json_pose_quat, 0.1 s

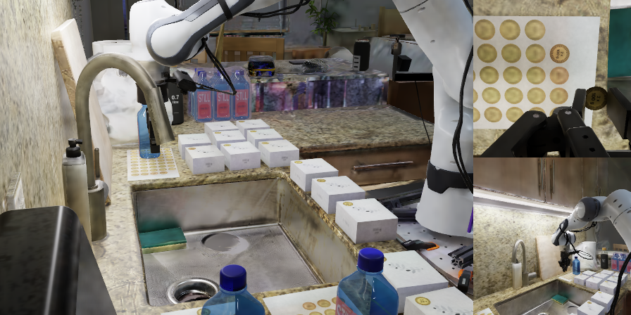R 568 -407 82, 0 0 -100, 20 98 0, 18. Camera 875 772 459, -39 -87 -32, -91 41 0
{"arm": {"position": [0.568, -0.407, 0.082], "rotation": [0.000, 0.102, 0.995, 0.001], "gripper": 0.018}}

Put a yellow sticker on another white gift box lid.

{"arm": {"position": [0.567, -0.404, 0.082], "rotation": [0.000, 0.101, 0.995, 0.001], "gripper": 0.009}}
